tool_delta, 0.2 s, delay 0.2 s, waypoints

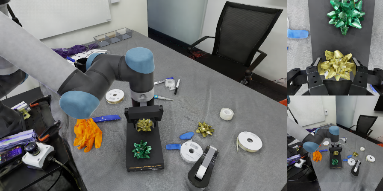R -22 505 393, 0 100 0, -100 0 -6, 54. Camera 601, -3 67 74, 100 5 0

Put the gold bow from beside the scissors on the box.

R514497510500500499487
